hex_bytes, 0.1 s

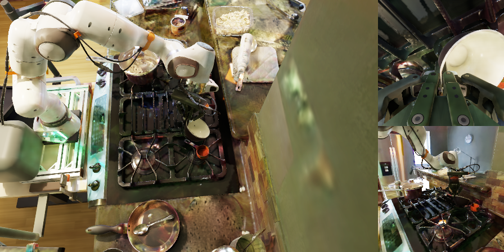R -22 1012 526, -21 88 -43, 90 0 -43, 4. Camera 1110, -1 89 45, 100 1 0

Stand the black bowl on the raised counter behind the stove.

7F17FB7E0800800800FFF
